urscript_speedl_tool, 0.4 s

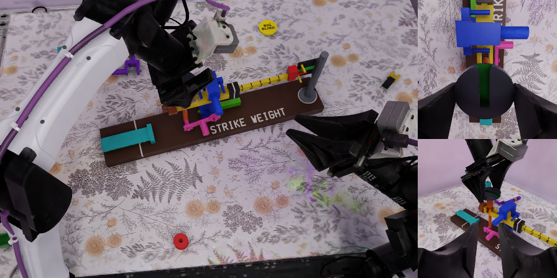R 136 533 268, -82 -25 52, 54 0 84, 26. L -54 616 397, 48 86 15, 27 2 -96, 64. Camera 813, -1 91 42, 100 1 0

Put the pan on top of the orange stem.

speedl(in_tool([0.000, 0.000, 0.000, 0.00, 0.00, 0.00]), a=5) # right
rq_move(179) # right
speedl(in_tool([0.000, 0.000, 0.000, 0.00, 0.00, 0.00]), a=5) # left
rq_move(29) # left
